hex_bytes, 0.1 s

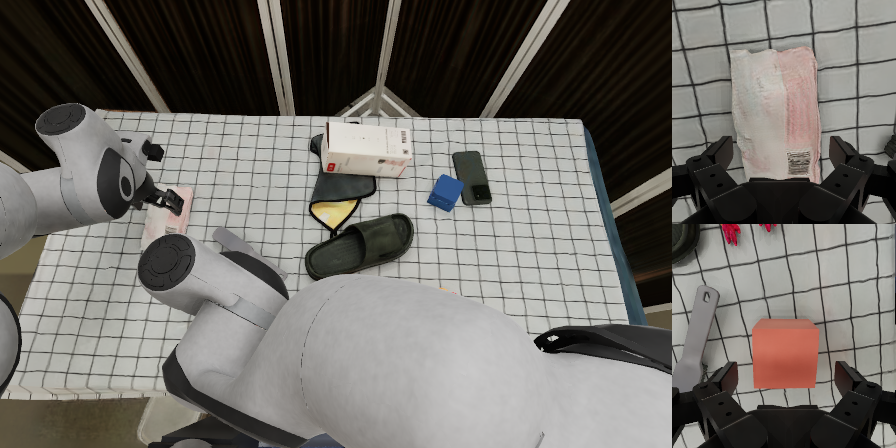R -191 729 109, -1 100 0, -20 0 -98, 85. L -398 771 335, 0 100 0, 99 0 -15, 85. Camera 835, 1 93 36, 100 -1 0

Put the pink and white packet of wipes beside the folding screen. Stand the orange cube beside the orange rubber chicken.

7F680582B800800800003800800800800800800000
